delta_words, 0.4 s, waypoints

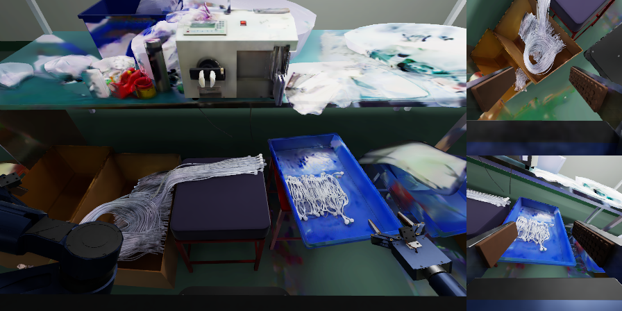R 450 614 319, 0 38 92, 95 -30 12, 75. L -525 505 305, 0 95 30, 74 20 -64, 75. Base. Camera 651, 0 73 68, 100 0 0

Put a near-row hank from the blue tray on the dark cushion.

R right 0 B519503500
